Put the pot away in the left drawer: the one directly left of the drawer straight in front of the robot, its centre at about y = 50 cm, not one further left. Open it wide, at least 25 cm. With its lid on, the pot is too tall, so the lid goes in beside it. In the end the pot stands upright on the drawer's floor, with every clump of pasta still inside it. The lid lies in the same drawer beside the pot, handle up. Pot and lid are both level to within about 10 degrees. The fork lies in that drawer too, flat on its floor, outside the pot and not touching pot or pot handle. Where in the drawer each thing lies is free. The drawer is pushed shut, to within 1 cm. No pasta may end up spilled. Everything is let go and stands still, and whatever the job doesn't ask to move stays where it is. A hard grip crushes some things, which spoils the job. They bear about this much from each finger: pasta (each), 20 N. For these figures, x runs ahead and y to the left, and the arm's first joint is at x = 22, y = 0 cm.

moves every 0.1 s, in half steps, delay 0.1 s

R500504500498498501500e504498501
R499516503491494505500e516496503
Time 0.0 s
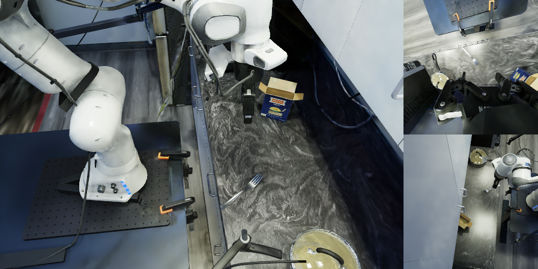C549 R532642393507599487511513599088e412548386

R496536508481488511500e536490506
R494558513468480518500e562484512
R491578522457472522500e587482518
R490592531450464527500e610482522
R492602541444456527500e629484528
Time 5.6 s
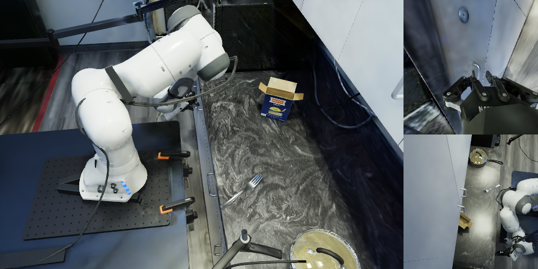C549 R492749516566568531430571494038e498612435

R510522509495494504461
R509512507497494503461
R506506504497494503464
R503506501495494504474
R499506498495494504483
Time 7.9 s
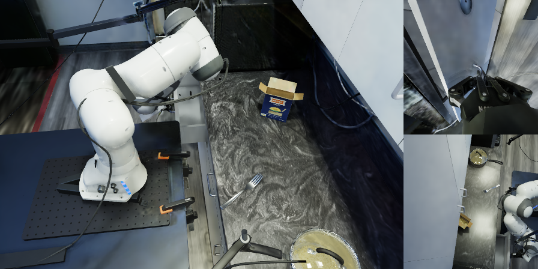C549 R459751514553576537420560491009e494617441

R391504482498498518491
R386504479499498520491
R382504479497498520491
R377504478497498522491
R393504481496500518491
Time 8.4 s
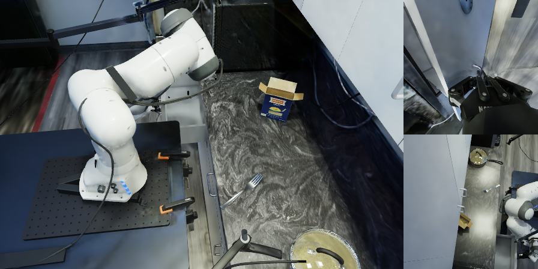C549 R443751512548579539417555490009e491619444

R389504481497500520491
R384504480497500520491
R377502478499498520491
R395502480498498518491
R410502481497500516491
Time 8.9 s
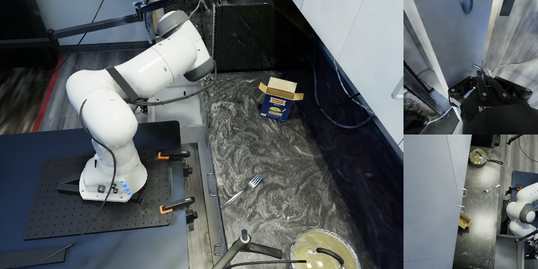C549 R428751510542582540414549490009e487622447

R426502484497500514491
R450502486496500512526e483496512
R466502487495502510525e486490509
R472486482495502508524
R477470477494502506515
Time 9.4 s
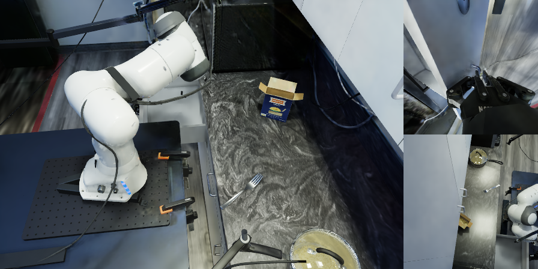C549 R418751509538583541411545489023e484624450

R473428461492504513507
R467390444490504519500
R484364433485508529500
R508352429483510536500
R543350431481510541500
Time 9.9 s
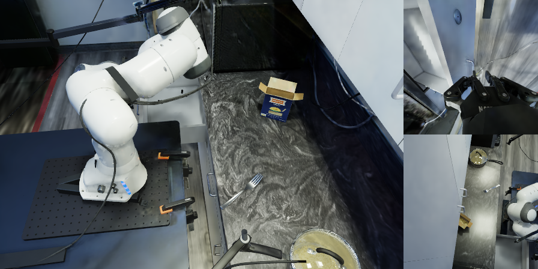C549 R411739505530589535407535492034e488619446

R569352431480508544500
R560394442486502531500
R541434453492498518500
R514472461494494506500
R492488471494494502500
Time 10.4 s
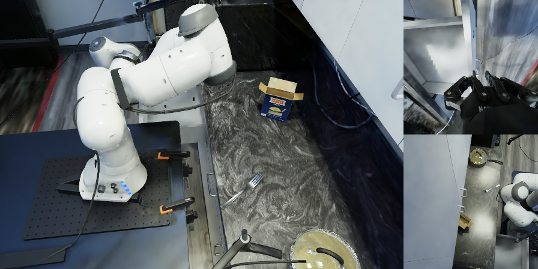C549 R420720498513595527401515497034e504607424

R488488483496494501500
R491488488498494501500
R499488492
R507490495
R508494497
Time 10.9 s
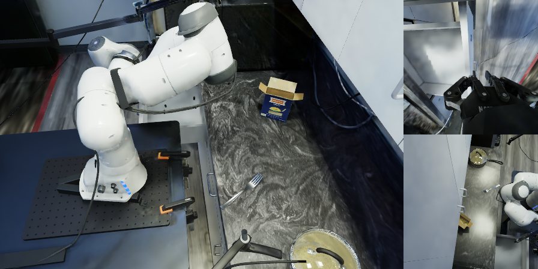C549 R418719496511596526401513495034e504606424

R506496498
hold
hold
hold
hold
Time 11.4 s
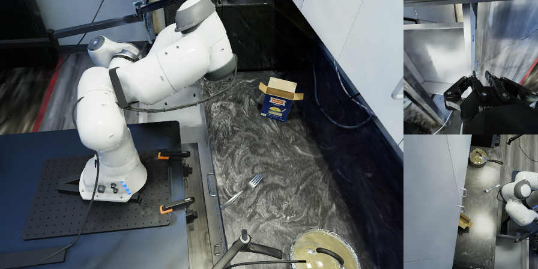C549 R419718495512596526401514494034e504603423

hold
R504502501498502501500e505508496
R523500500496504501500e509504484
R551500501494508500500e518496466
R587496499493510498500e524488442
R622494496491512499500e528476420
R651490488489516500500e529466398
R674488476487520500500e527456380
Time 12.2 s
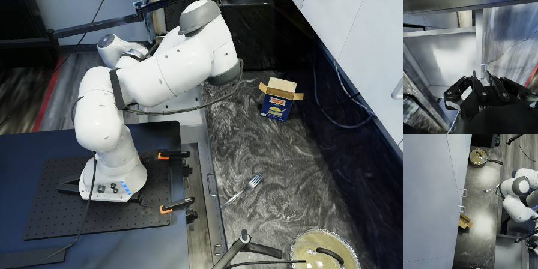C549 R431718495514597521401514499034e506601415

R691484459487522500500e518448366
R704482439485524501500e507442353
R711482418485526501500e493436345
R711480394484528504500e477432341
R706480370487530505500e459428338
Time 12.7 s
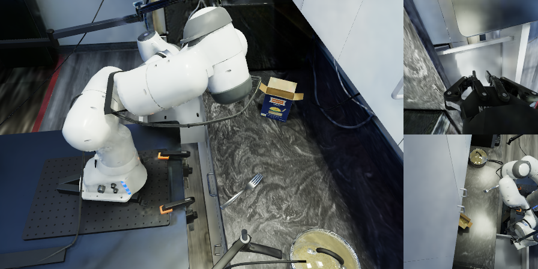C549 R468716486514599509402513514034e509594389

R699478350488532507500e442426340
R690476330488532509500e424424347
R673476314490534508500e408424357
R656476301493534509500e394426372
R634476292495536508500e385428388
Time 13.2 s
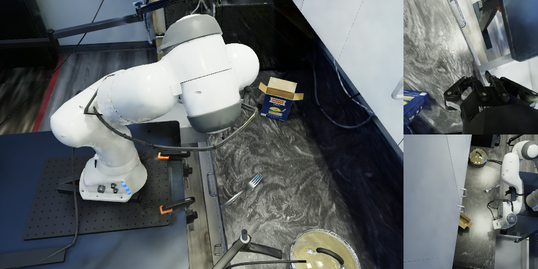C549 R507713457509600499407508536034e499583359

R613476287495536508500e379430407
R593478286496534508500e378434427
R572478291498532505500e379436446
R553480298499532504500e384440461
R535482309499530503500e391444475
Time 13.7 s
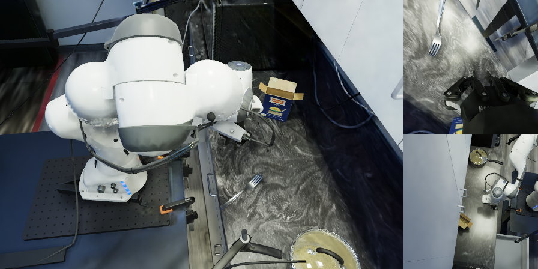C549 R529710417502600497419503558034e478573340

R521482322499528503500e400450489
R509484342499524503500e414456497
R500486364498520501500e427462505
R494488389498516501500e442468510
R492490418498512501500e455474512
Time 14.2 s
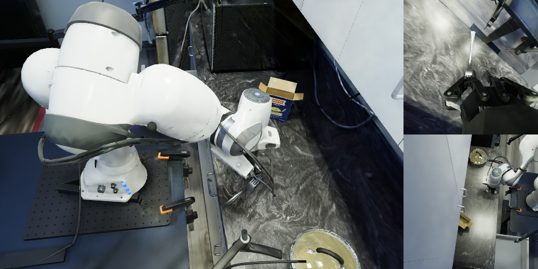C549 R534707384499600498431501573034e461566335

R492492448498506501500e471480513
R494494472e485486512
R495496491
R497496499
R497496499
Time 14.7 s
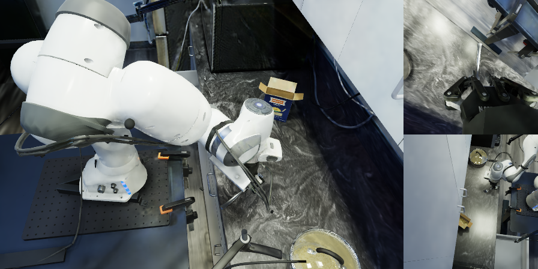C549 R533706375499600498435501576034e456564336

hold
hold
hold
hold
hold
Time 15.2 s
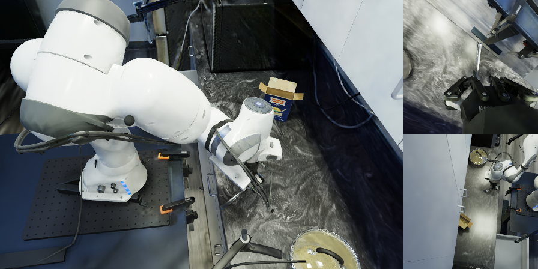C549 R533706375499600497434501576034e456563336

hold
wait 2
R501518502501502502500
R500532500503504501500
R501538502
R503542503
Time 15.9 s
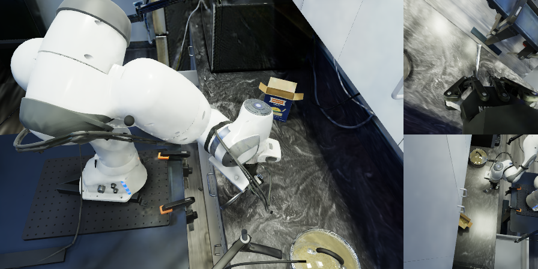C549 R532707375498600498435500576034e456563336

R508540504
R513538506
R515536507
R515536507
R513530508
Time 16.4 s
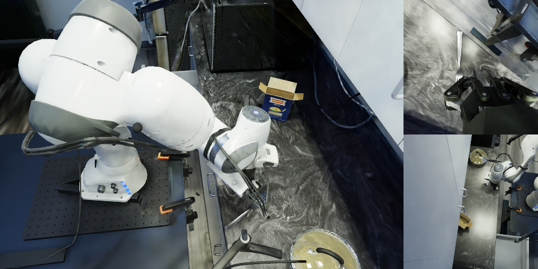C549 R531712374498600498435500576034e459565336

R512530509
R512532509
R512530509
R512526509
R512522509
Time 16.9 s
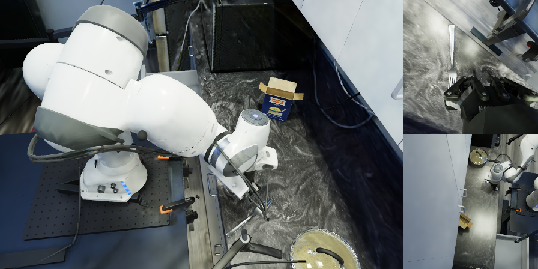C549 R531714374498600498435500576034e461567334

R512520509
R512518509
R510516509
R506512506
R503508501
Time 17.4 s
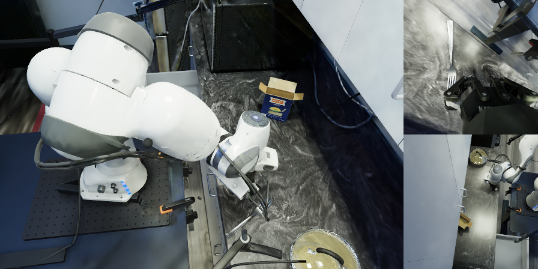C549 R532716375499600499435500576034e463569333

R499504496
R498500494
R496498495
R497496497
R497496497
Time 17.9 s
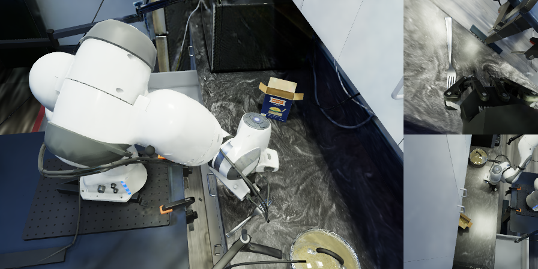C549 R533718375498600499436500577034e464571331

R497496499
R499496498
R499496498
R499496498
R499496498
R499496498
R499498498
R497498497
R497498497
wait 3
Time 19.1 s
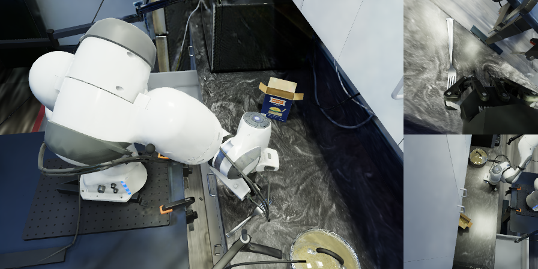C549 R533717375498600498435500576034e464570332

R496500501
R497500503
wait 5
R503474484
R506448468503502497500
R508438440504502492500
R506442417503498490500
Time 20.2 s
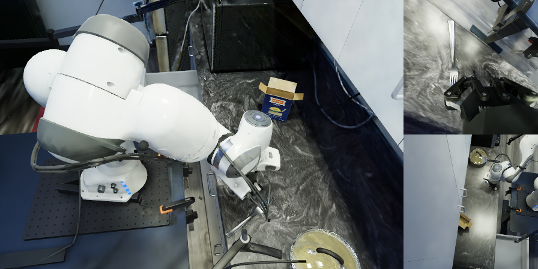C549 R534713374499600500437500578034e460569332

R502464434502498493500
R503478433505496492500
R511486436507496489500
R515490448507496491500
R515506454507496491500
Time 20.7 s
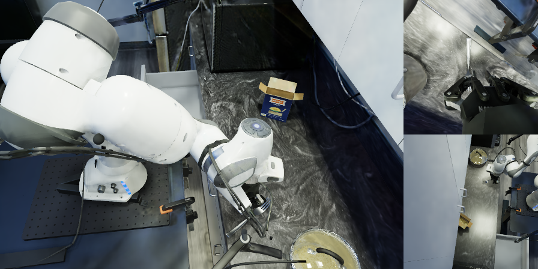C549 R534707359504600500438502579034e449565332

R519520463505496492500
R521530469505496492500
R524532472505494492500
R526534484506494494500
R525534493504494494500
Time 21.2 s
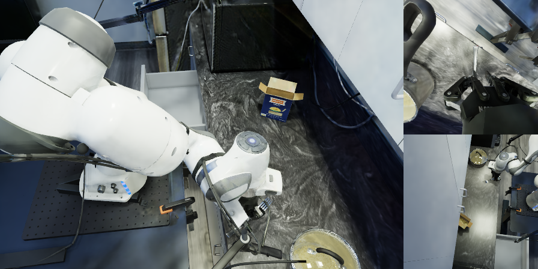C549 R533710352506600501440503580034e447566331

R525534499504494494500
R524532502504494494500
R525526504504496494500
R525526504505498496500
R522528503505498496500
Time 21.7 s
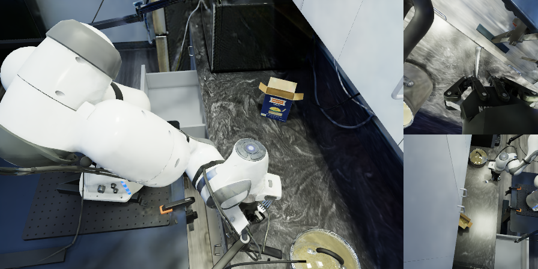C549 R533713351507600502438503578034e449568328

R522528503
R520524503
R521520505
R521516505
R520514503
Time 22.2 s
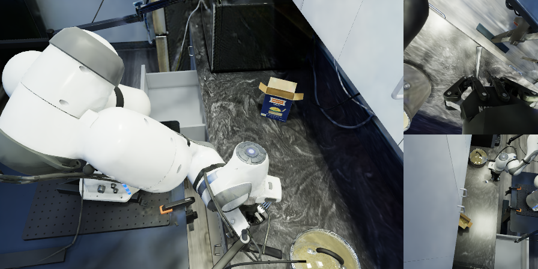C549 R534715351507600502438502578034e450570326

R520514503
R518514502
R512510504
R507506502
hold
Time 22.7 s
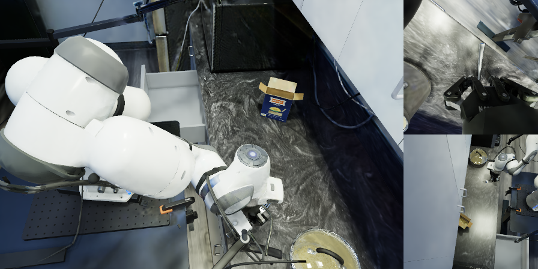C549 R536717352508600504437502578034e451572325

hold
R497496499
R497496499
R497496499
R497496499
R497496499
R497496499
R497496499
R497496499
R497496499498500501465
R497498499498500501465
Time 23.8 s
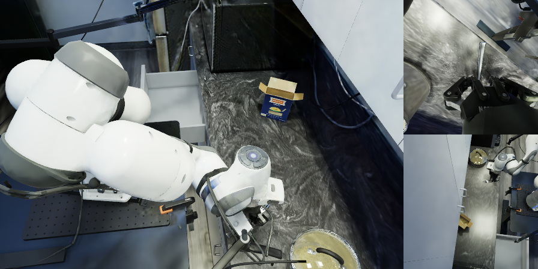C549 R536717352509600504437502578033e451573324

R497498499498500501469
R496498499498500501478
R496500501498500501488
R496500501500500500492
R498488501500500500492
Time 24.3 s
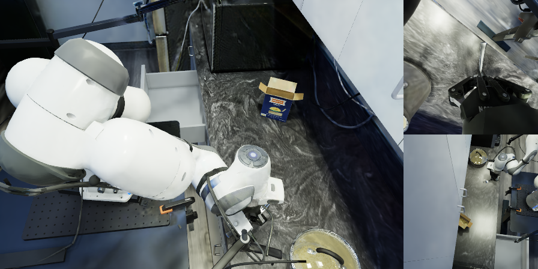C549 R536717351509600504437503578008e451573325

R500478500500500500492
R498458501
R494444500
R486436503
R479436507
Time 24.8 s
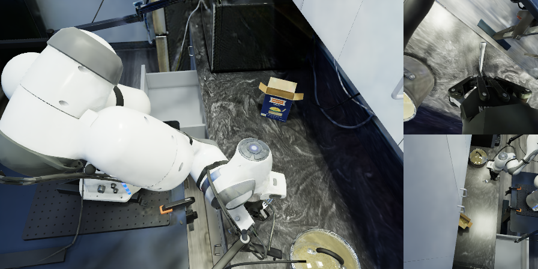C549 R538711353510599504438504578008e449570327

R469460532500492506492
R461484557501486508492
R458502572502482510492
R461508580504478511492
R466506582504478511492
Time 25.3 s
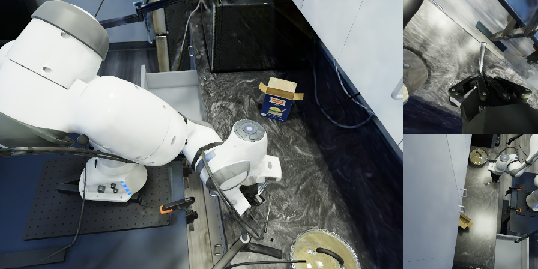C549 R533706362508600504433502574008e446564332

R473504578503478509492
R484502557503482508492
R490500548502484506492
R493500539502486506492
R494498536504486505492
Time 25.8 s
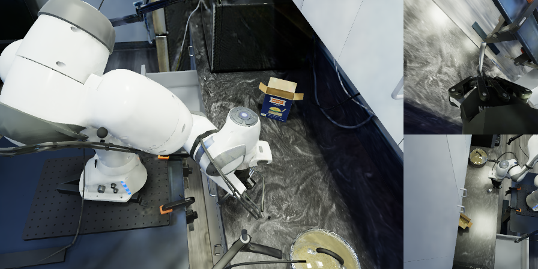C549 R527707375503600505425499566008e449563334

R495498534504488505492
R498498529503490503492
R499498526503490503492
R500496523503490503492
R502496523503490503492
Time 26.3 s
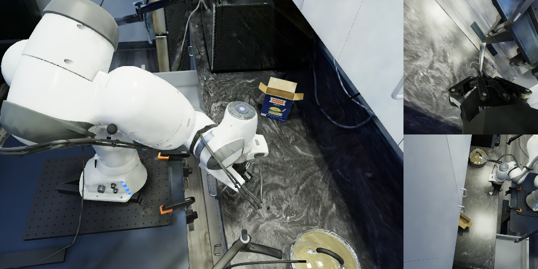C549 R525708381501600506422497562008e451563334

R503496520503492503492
R505496519503492503492
R507496514503494503492
R508496510503494503492
R508496505
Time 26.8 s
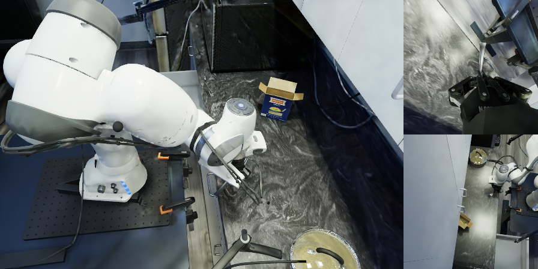C549 R524708384500600506420497559008e452563335

R510494505
R510494505
R510494505
R511494502
R511496502
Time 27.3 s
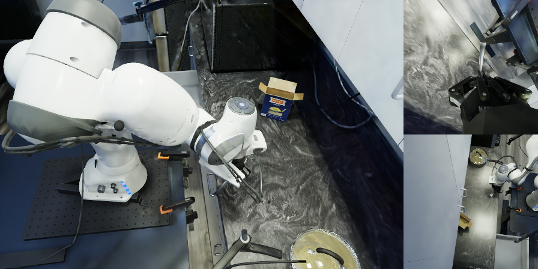C549 R523708384499600506419496558008e452563335

R510498503
R505500502
hold
hold
hold
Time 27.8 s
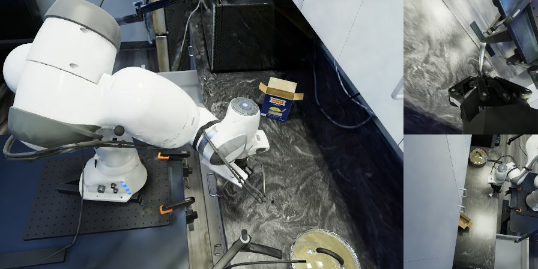C549 R525707385499600507418495558008e453564334

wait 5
R488502526501494502492
R479504554501484504492
R470506581502478506492
R472506576501480504492
R469504579501478504492
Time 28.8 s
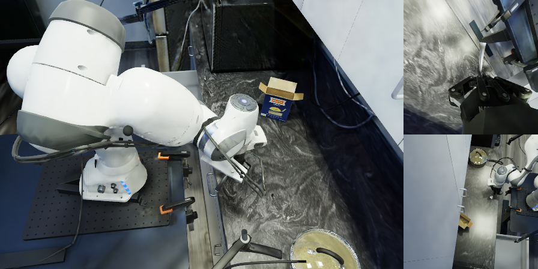C549 R523708391497600508415493552008e455565334

R465504581500478506492
R460506589500476506492
R468504575501482504492
R466502576501482504492
R462502577501482504492
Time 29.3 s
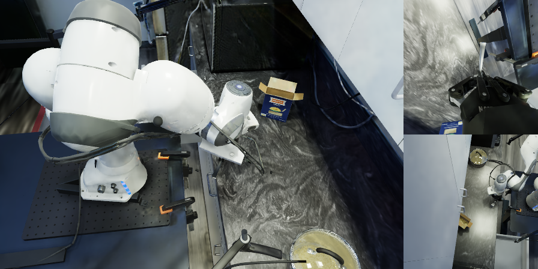C549 R517708405493599508408491538008e463566336

R457502588502478506492e547520506
R463502573501484504492e541520502
R461502576501484504492
R463500579503482503492
R459500587503478501492
